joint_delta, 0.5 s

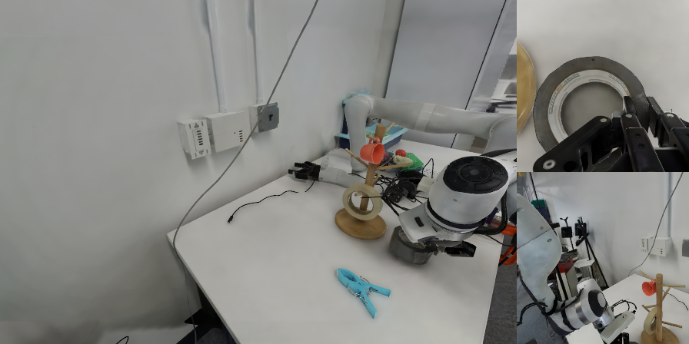R joints -2 24 -8 -136 -67 152 -41, 476 -144 48, 6 -49 -87, -100 -7 -2, 16. Camera 444 464 513, 70 -55 -45, -64 -77 -5

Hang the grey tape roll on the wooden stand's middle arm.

R497260479350497534653484
